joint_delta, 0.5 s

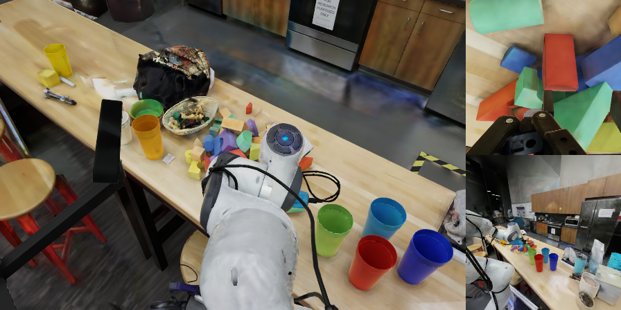R joints 10 -42 15 -166 21 152 -12, 389 156 137, 42 18 -89, -33 94 3, 50. Camera -196 -18 871, 61 31 -73, 44 -90 -1

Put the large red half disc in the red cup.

R482502510508474484522501
